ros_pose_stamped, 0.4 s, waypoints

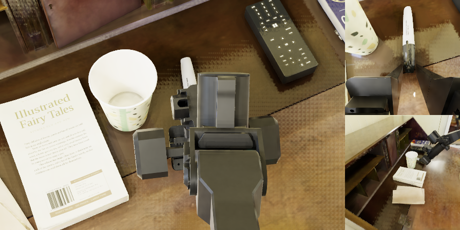R 421 -160 21, 53 -11 -84, -25 -97 -4, 20. Camera 143 -2 791, 38 -16 -91, -38 -92 0
pose: {position: {x: 0.4213, y: -0.1596, z: 0.0214}, orientation: {x: 0.950, y: -0.128, z: 0.283, w: 0.019}}
gripper: {position: 0.0199}

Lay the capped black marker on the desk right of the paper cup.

pose: {position: {x: 0.4229, y: -0.1602, z: 0.0113}, orientation: {x: 0.950, y: -0.132, z: 0.283, w: 0.017}}
gripper: {position: 0.0143}
